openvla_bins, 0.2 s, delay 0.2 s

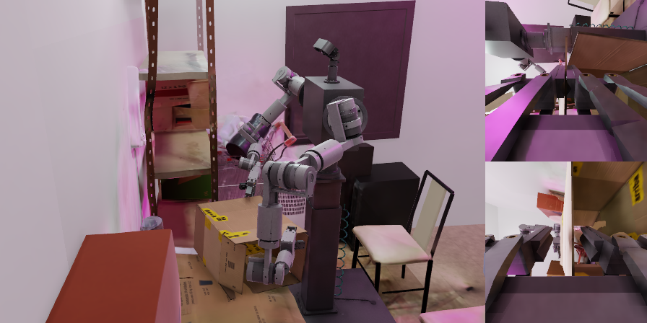R 20 160 1814, -15 38 -91, -13 91 40, 43. L 185 259 1565, 23 -20 95, -2 98 21, 2. Camera 1060, 0 -94 -34

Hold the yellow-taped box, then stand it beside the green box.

128 127 128 128 128 128 153 128 128 128 128 128 128 0
